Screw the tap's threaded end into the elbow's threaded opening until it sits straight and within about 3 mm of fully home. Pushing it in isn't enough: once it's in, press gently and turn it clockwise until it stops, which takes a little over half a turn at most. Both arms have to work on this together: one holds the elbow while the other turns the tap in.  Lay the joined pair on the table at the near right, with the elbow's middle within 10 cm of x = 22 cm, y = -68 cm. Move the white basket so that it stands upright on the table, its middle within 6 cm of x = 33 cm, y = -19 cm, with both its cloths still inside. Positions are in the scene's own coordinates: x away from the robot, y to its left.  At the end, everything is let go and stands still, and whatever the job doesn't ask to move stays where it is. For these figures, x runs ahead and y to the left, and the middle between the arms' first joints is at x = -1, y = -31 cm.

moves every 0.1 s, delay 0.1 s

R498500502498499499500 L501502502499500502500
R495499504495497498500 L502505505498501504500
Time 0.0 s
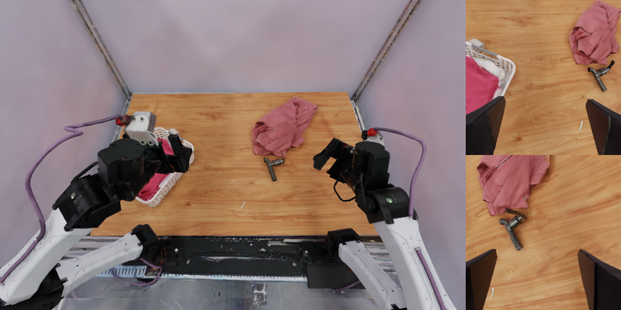C560 R575661337503555583590534474089 L460632334527533590595479479088

R490499508490494496500 L503510510496502508500
R485495513486491495500 L504514515494502511500
R479490517485487494500 L505517519492504515500
R476491517484486493500 L506518521491506516500
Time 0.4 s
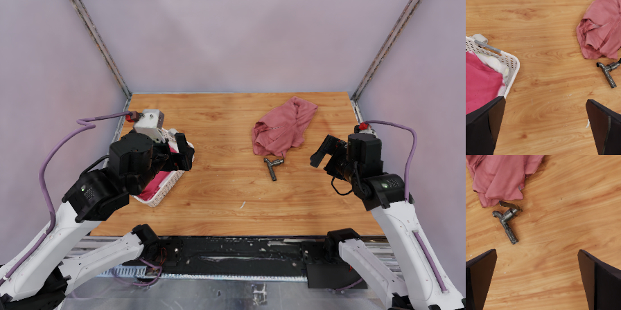C560 R573664340502565576592528473089 L461637337524540588597485480088

R475495515483485493500 L504516522491507516500
R474498514482484492500 L503514522491508515500
R474500513482484492464 L502514521491509514470
R473502514482484492464 L501514522491509513470
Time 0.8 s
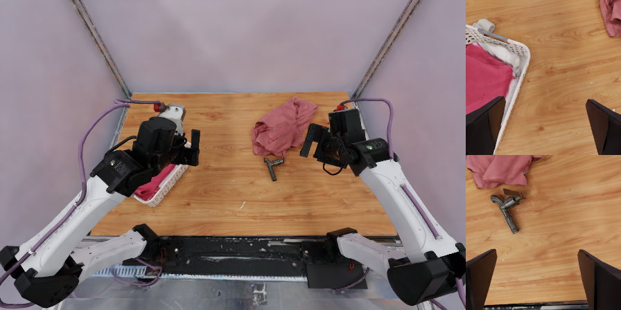C560 R566665347498580561596517480085 L462648345518557580598500478084

R472507512481484492461 L500518523489509513460
R472510511481484492486 L498520523488510513474
R471513509480484492490 L496522524487510512480
R471514508480483492500 L494523523487511510494
